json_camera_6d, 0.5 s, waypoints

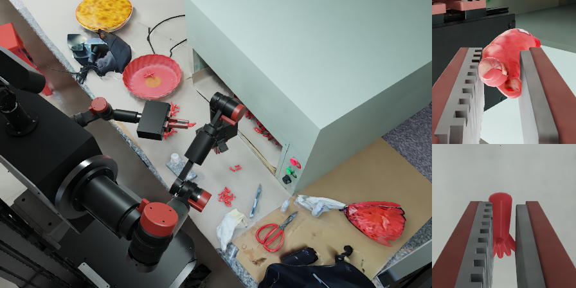R 5 21 1365, 1 52 86, -85 45 -26, 7. L -112 -71 1343, 99 14 -7, 16 -83 53, 12. Camera 1248, 0 -54 -84
{"right": {"position": [0.005, 0.021, 1.365], "rotation": [0.519, 0.729, -0.446, -0.855, 0.450, -0.259], "gripper": 0.007}, "left": {"position": [-0.112, -0.071, 1.343], "rotation": [-0.011, 0.533, 0.846, 0.158, -0.835, 0.528], "gripper": 0.012}}

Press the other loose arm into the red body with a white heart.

{"right": {"position": [-0.005, 0.013, 1.355], "rotation": [0.988, 0.143, -0.052, -0.151, 0.866, -0.476], "gripper": 0.002}, "left": {"position": [-0.112, -0.071, 1.343], "rotation": [-0.010, 0.533, 0.846, 0.159, -0.835, 0.527], "gripper": 0.007}}
